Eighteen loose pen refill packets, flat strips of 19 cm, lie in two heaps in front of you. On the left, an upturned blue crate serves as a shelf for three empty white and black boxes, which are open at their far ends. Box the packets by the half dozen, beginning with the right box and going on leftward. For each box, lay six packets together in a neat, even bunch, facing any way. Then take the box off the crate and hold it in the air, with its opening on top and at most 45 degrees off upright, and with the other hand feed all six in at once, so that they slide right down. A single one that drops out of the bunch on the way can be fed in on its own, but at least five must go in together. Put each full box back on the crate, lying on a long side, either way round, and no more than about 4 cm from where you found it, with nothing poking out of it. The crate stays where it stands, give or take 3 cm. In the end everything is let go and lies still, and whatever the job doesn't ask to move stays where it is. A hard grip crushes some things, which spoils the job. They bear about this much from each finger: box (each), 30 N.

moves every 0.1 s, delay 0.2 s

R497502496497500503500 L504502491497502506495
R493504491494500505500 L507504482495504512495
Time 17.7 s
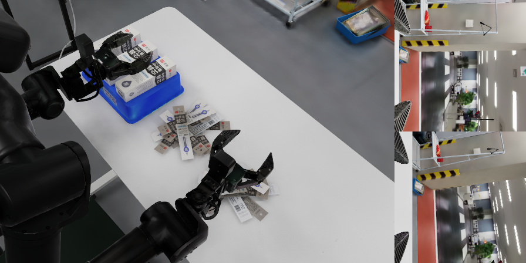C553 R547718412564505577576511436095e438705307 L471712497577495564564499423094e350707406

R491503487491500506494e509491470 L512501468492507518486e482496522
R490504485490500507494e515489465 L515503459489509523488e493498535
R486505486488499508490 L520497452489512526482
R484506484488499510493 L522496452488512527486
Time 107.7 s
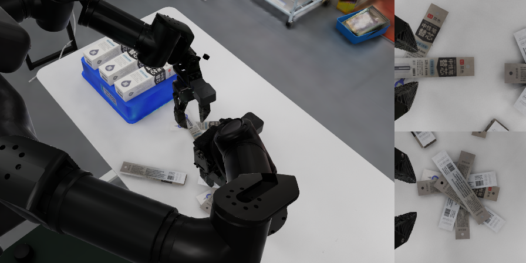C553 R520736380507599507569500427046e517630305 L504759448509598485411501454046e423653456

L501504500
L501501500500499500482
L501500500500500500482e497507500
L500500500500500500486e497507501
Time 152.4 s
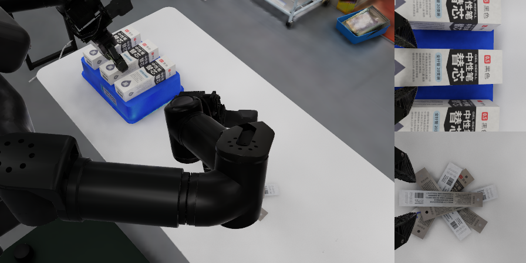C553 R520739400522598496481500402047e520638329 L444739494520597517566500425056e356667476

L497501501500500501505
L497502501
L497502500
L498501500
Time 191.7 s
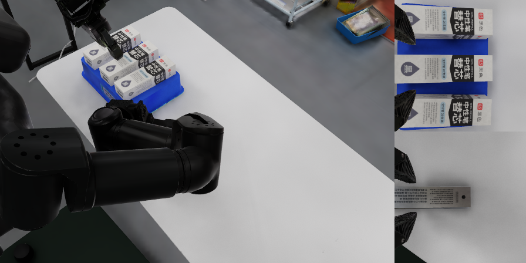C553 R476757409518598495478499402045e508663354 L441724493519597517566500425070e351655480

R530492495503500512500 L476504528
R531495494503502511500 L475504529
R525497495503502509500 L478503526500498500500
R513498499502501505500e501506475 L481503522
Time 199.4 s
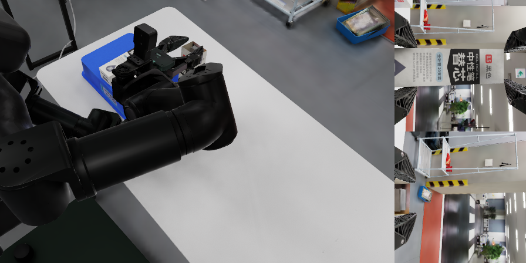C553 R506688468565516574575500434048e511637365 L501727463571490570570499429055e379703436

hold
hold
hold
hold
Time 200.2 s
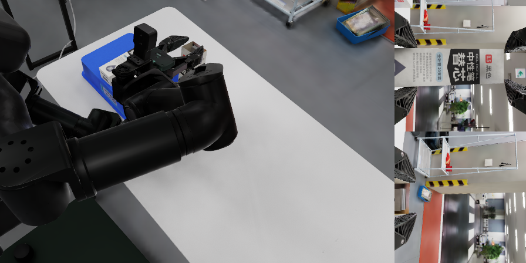C553 R506688468565516574575500434048e511636363 L501727463571490570570499429055e379703436

R524482480498500502500 L491500509498500502500
R530485472495499504500 L483500518496500504500
R531492469494500505500e517483450 L474492527490500511500
R526496472495500505500e513490454 L472483527484500517500
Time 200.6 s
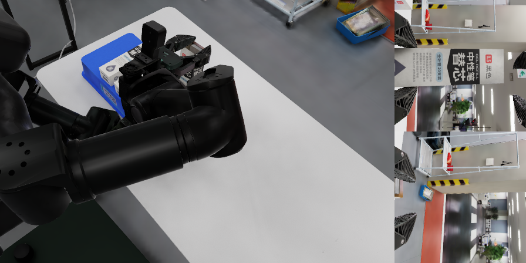C553 R514684461564521574576500435048e515631354 L498727466571494570570500429055e374701441

R520500478495500505500 L476466523482501518500
R516499482496501503500 L481460520481502518500
R508499491 L474462524481502517500
R502500497 L465466531483501517500
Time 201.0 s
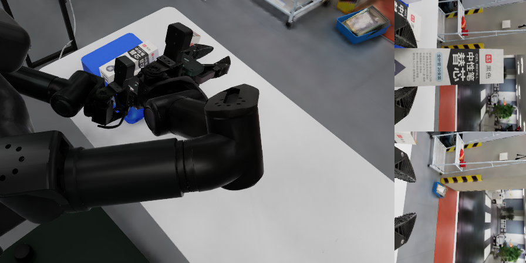C553 R523683451563530572575500434048e519627339 L487723475567535565569501428055e361691457

L452480537485500517500
L446488541487500515500e465460522
L440499542488500515500e463460516
L439501541487499515500
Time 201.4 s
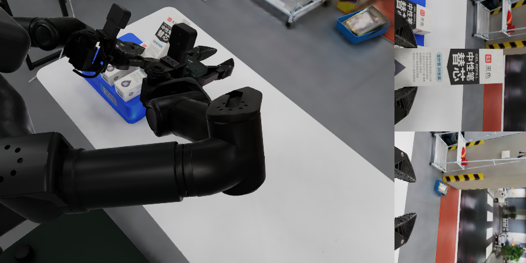C553 R524683450563531571575500434048e519626337 L469717487555566551568500426055e351675470

L437502541486499516500
L438500542487499516500
L441504541488499516500
L445509537487499515500
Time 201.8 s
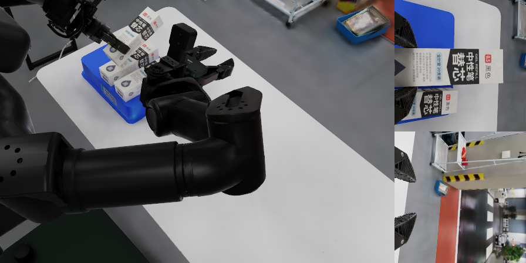C553 R524683450563531571575500434048e519626337 L444719501538586534567500426055e342660475

L464525525490499511500
L483538514493499507500
L496542498494501505500
L498537497495500504500
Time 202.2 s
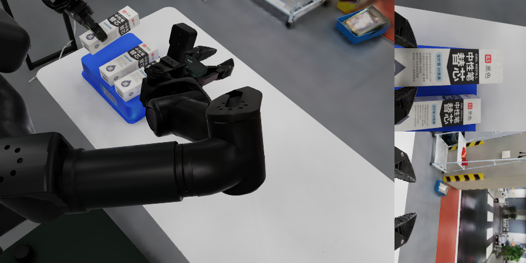C553 R524683450563531571575500434048e519626337 L429728512523595522567501426055e343656477

L500527496497500502500
L499521496498500502500
L500511497498500501516
L500505497498501501516
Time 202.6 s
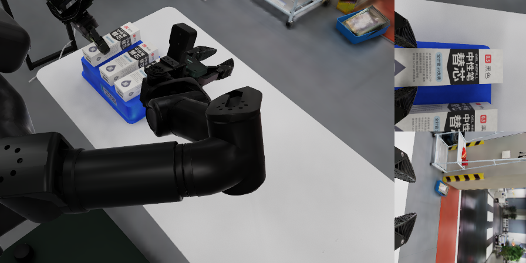C553 R524683450563531571575500434048e519626337 L428738512519596518567501426055e347660477

L500501498499501500513
L501501498500500500505
L500502498
L499502498
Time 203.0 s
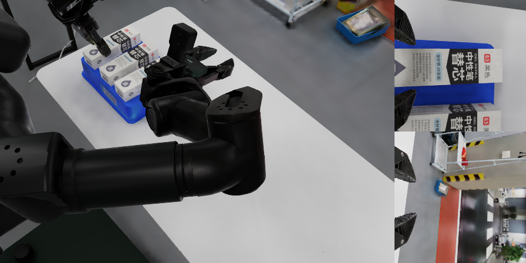C553 R524683450563531571575500434048e519626337 L429739512519597517567500426070e348661477

L499501498
L500501498
hold
hold
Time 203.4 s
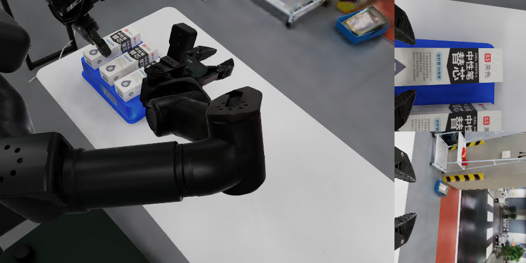C553 R524683450563531571575500434048e519626337 L429739512519597517567500426070e348661477

hold
hold
hold
L499488499
L498477499
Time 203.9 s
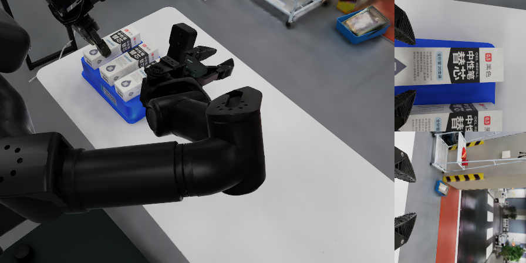C553 R524683450563531571575500434048e519626337 L428739511519597517567500426070e347661477

L498464501
L498458501
L498461502
L498467502
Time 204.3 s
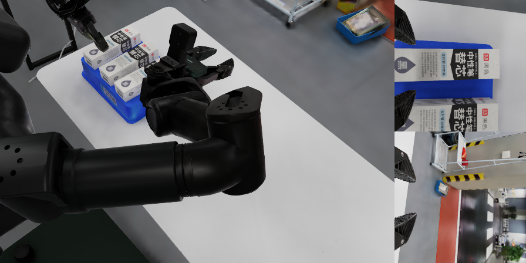C553 R524683450563531571575500434048e519626337 L427728510519597516567499426070e346657478

L499482501
L500493502
hold
hold
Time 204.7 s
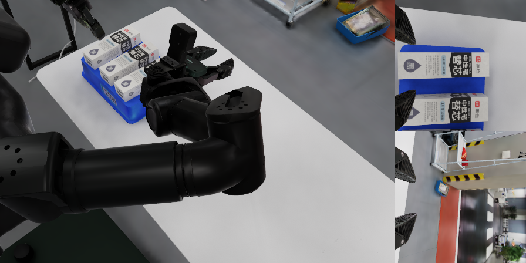C553 R524683450563531571575500434048e519626337 L427720510519597517567500426070e345654479

hold
hold
hold
hold
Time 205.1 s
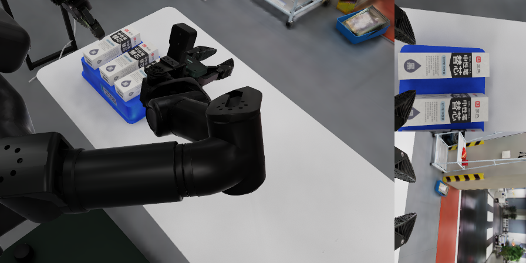C553 R524683450563531571575500434048e519626337 L427720510519597517567500426070e345654479

hold
hold
hold
hold
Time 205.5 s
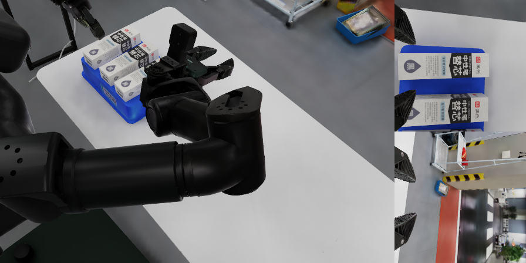C553 R524683450563531571575500434048e519626337 L427719510519597517567500426070e345654479

hold
hold
hold
hold
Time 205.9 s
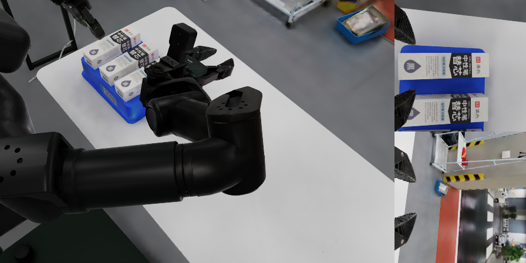C553 R524683450563531571575500434048e519626337 L427719510519597517567500426070e345654479

done
